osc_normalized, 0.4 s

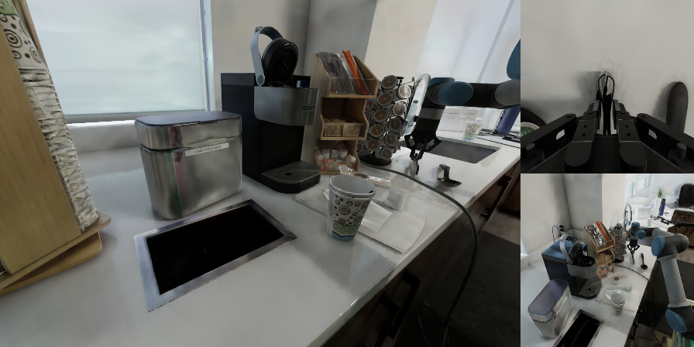R 578 -557 37, -1 3 -100, -93 -38 0, 15. Camera 279 493 305, 74 -54 -40, -58 -81 3

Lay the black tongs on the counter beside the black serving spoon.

[0.000, 0.002, -0.008, 0.000, 0.000, 0.000, 0.18]
